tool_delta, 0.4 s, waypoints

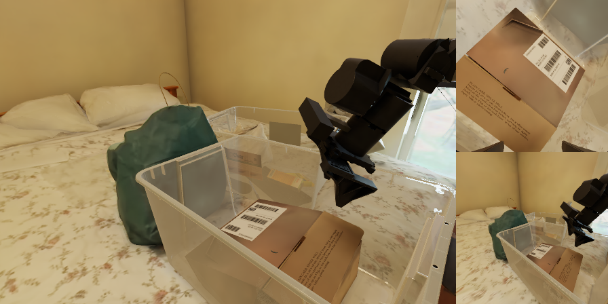R 211 263 405, -42 89 19, 4 -19 98, 74. Camera 449, 0 42 91, 100 0 0

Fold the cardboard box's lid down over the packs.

R511505485497506507501
